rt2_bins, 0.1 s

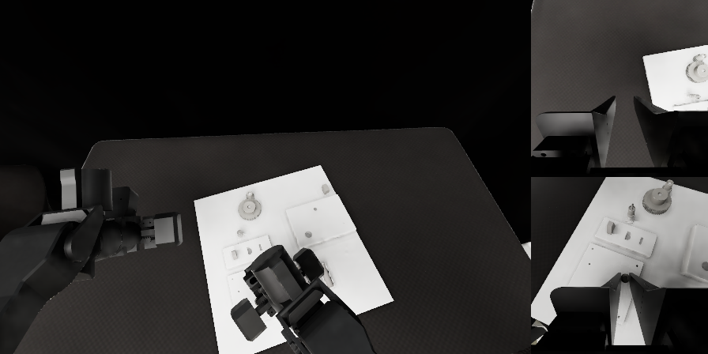R 370 64 47, 40 34 -85, 64 -76 0, 9. L 447 322 120, 42 7 -91, 16 -99 0, 26. Camera 273 48 605, 55 5 -84, 3 -100 -3

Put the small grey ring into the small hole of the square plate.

0 128 128 128 128 128 127 255 128 128 128 128 128 128 173
